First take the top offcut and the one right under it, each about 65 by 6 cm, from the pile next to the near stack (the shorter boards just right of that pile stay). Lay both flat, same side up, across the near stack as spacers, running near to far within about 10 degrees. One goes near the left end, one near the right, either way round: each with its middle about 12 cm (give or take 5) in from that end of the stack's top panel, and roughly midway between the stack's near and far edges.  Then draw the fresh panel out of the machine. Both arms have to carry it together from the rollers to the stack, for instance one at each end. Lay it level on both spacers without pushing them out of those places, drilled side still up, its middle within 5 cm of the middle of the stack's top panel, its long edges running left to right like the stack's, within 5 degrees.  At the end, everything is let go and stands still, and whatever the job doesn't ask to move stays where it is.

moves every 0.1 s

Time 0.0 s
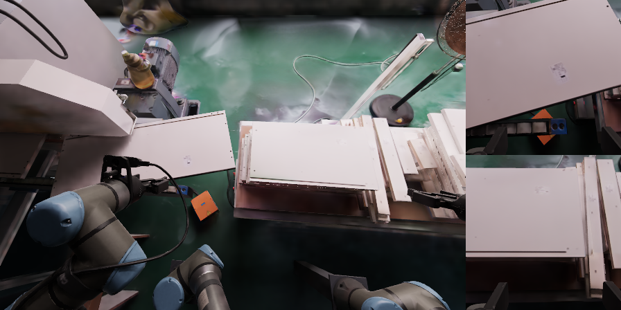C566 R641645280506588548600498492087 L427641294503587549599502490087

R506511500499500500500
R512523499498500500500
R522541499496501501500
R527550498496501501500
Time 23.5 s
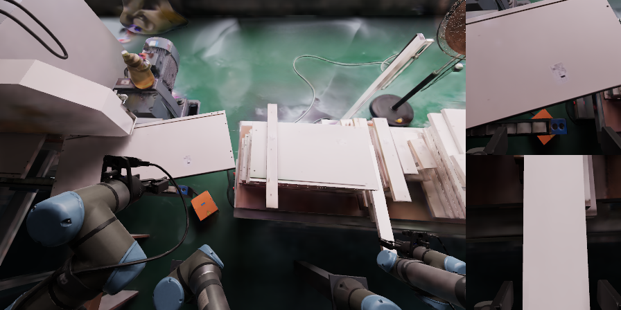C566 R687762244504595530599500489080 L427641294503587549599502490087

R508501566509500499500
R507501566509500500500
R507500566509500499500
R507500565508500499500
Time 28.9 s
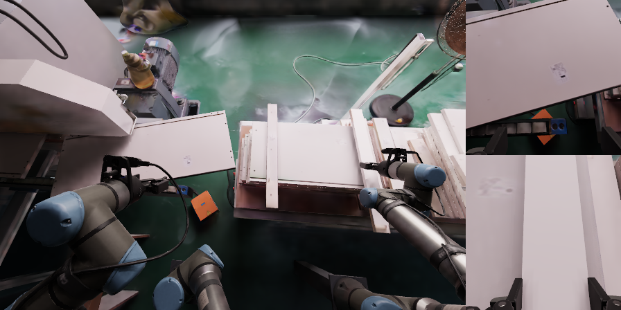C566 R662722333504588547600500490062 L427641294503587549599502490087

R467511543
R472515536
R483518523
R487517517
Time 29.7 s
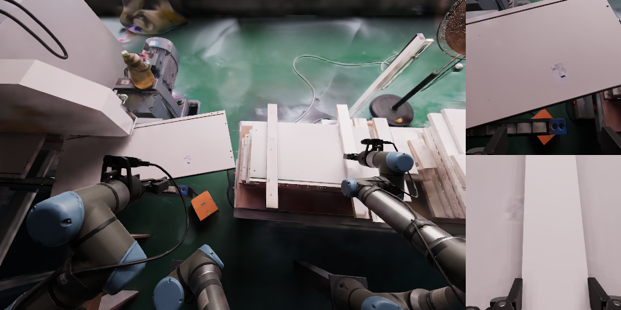C566 R651730346504588547600500490062 L427641294503587549599502490087

hold
hold
R501501500500499500518
R501500500500499500518
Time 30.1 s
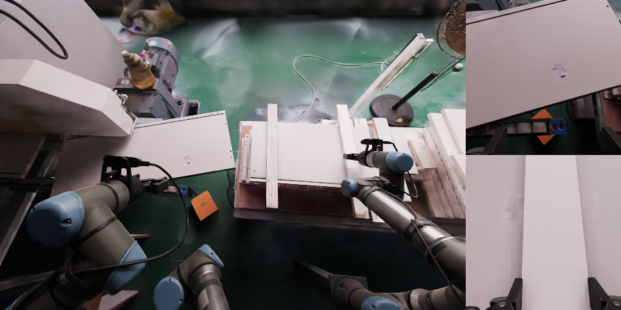C566 R651730346504588547600500491064 L427641294503587549599502490087

R501500500500499500518
R501500500499500500514
R498491501498500501500
R496482502497500502500
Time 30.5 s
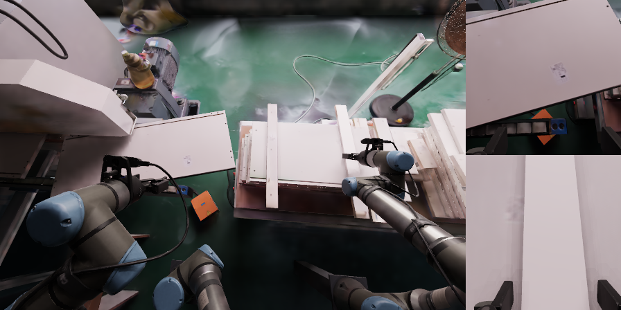C566 R651729346504589546600501491080 L427641294503587549599502490087

R491471502494499506500
R489467502490498509500
R485465501484497514500
R482465500480497518500
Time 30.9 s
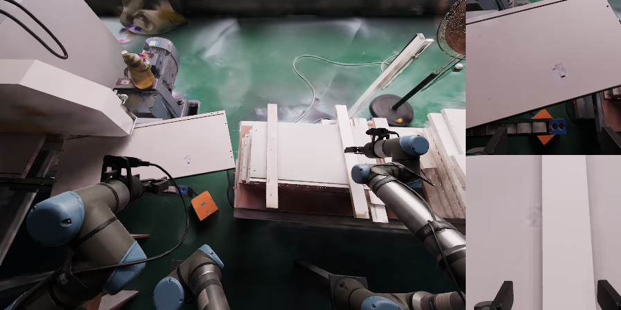C566 R646718347491594532599512492080 L427641294503587549599502490087

R477467499477498523495
R475469498476499526495
R471471498476500528494
R469471499476501529500
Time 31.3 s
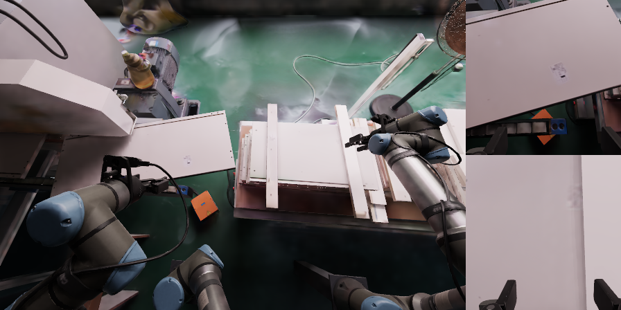C566 R637706347460591504590540485074 L427641294503587549599502490087

R464472500478502530500
R462472501479503531500
R456473501481504532500
R454473503482505533500
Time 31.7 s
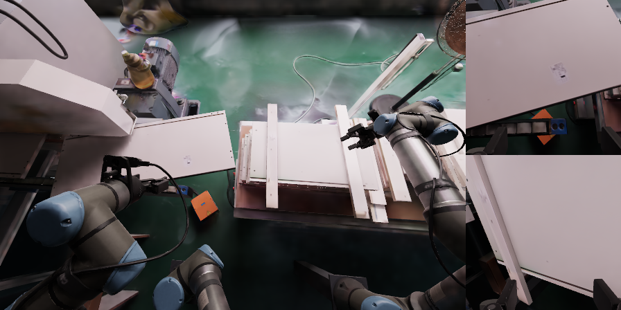C566 R622696347428567485568566468074 L427641294503587549599502490087

R446474505483507534500
R442473507484509535500
R433474509486512535495
R428475511489514534495
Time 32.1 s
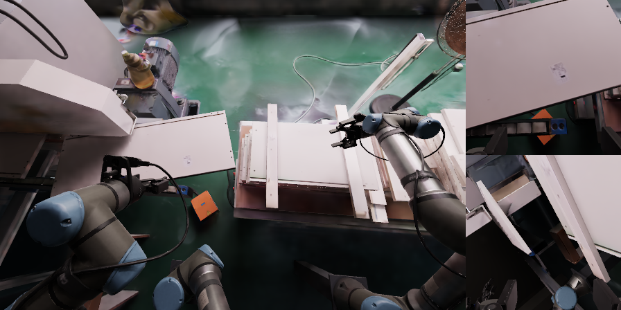C566 R600686349405527486530580448071 L427641294503587549599502490087

R422481512491517529493
R419484514494519525500
R418489513497521519500
R417491515500522514500
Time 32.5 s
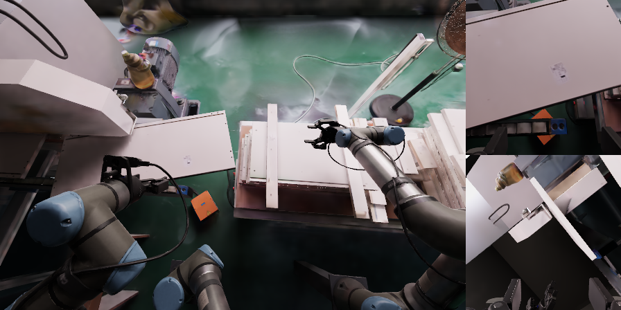C566 R571681355400497509492579440067 L427641294503587549599502490087

R416500514504522507500
R413503513507522503500
R413509512512522496500
R413513511514521492500
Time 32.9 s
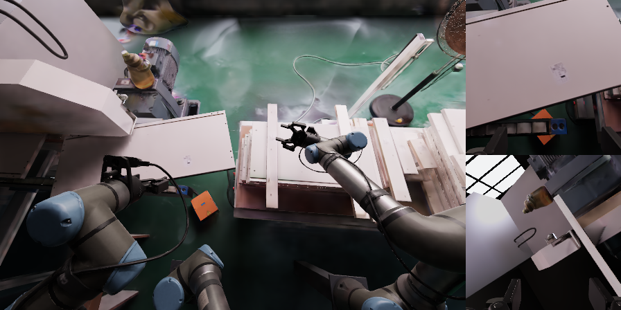C566 R540683360407492535475584452067 L427641294503587549599502490087

R413519511519520486495
R412523511522520484495
R419527509523519481494
R425528508523517481500
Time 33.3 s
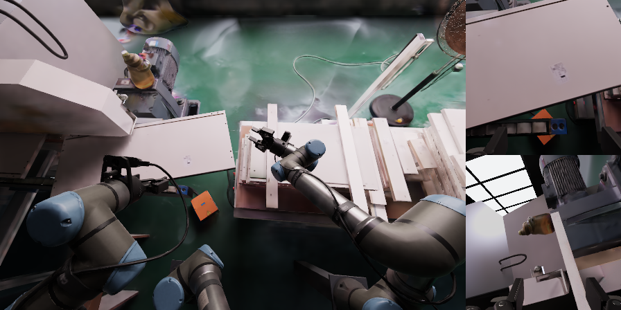C566 R510691364417498556485597482061 L427641294503587549599502490087

R442524505519513483500
R453521504516510486500
R476512502509505493500
R489506501504502497500
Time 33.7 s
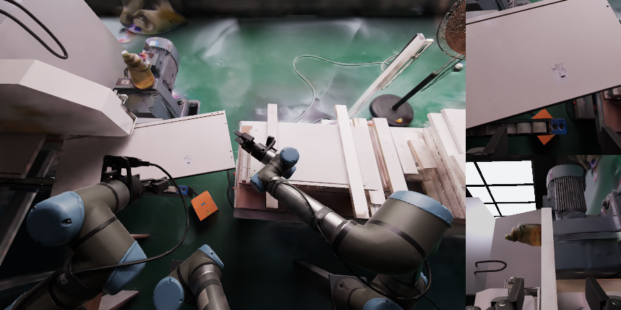C566 R495697365424499565499600500061 L427641294503587549599502490087

hold
R501502500
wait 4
R496500501 L498500503499496497500
R491498502 L496500505497493493500
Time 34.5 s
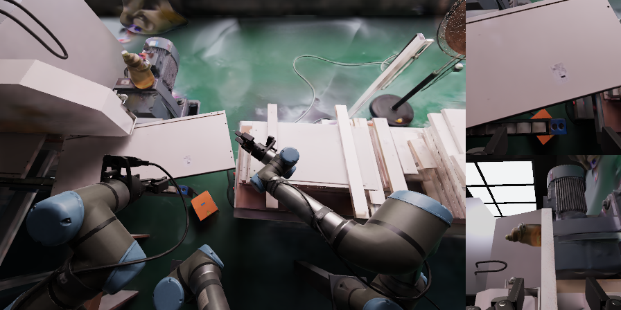C566 R494697365424500565499600500061 L427642294503587548600500492087

R483496503500501499495 L493501509495487488500
R478494502500500499495 L492502512494484485500
R476496500501500499487 L489503515492480482500
R477497499501500500491 L488503516491478481500
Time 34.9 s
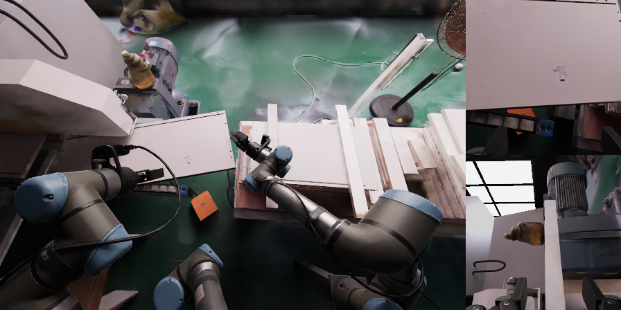C566 R487696366424500565500600500052 L424642299511590542597482513087

R481499498501500500486 L486503516490477480494
R485498498500500500493 L487504516490477481494
R492500498500500500460 L486504516489477481493
R496499499500500500460 L486504517488477482500
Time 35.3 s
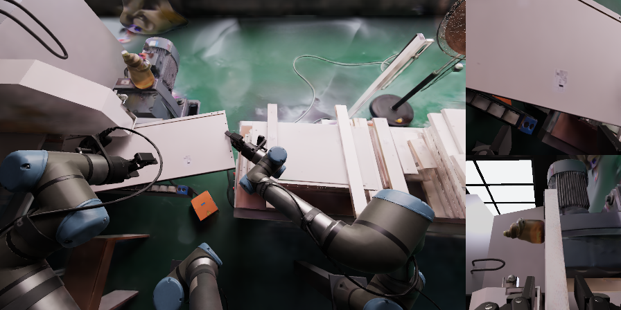C566 R483695366424500565500600500033 L419644305522591535582464543081

R499500500500500500460 L485505517487476482500
R499500499500500500475 L485505516487476483500
R499499500500500501480 L485506516486476483500
R500498500500500501480 L484506516486477483500
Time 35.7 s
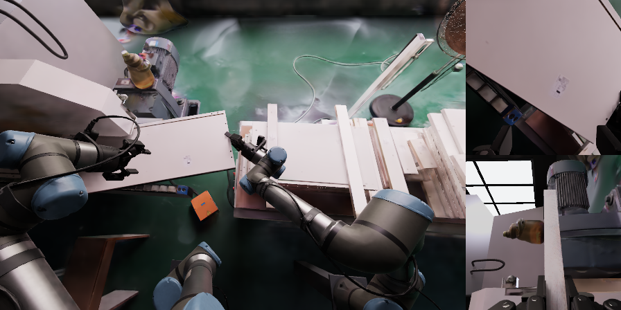C566 R483696366424500565500600500019 L414646310532591527556459571081

R507498499500500500480 L484508516486477483500
R513499497 L484508515485477484500
R525499496 L484508515484477485495
R533499498 L483508515483477485495
